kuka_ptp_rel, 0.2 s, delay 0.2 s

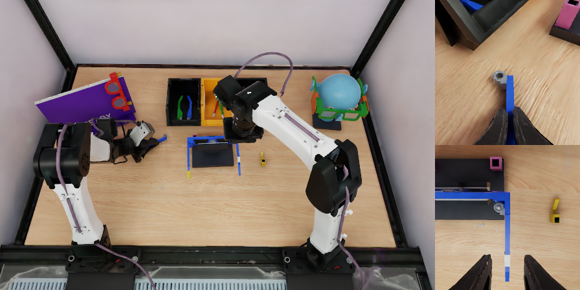R joints 38 108 99 -73 5 33, 314 -80 168, 18 2 -98, 8 -100 0, 26. L joints 4 116 44 21 48 40, 391 199 13, 45 -72 -52, -84 -55 3, 5. Camera -164 -6 964, 50 -1 -87, 0 -100 1

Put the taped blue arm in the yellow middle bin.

R: PTP_REL {A1 0.05, A2 -0.34, A3 -0.06, A4 0.38, A5 0.21, A6 0.04}
R: GRIP(26.0)
L: GRIP(0.0)
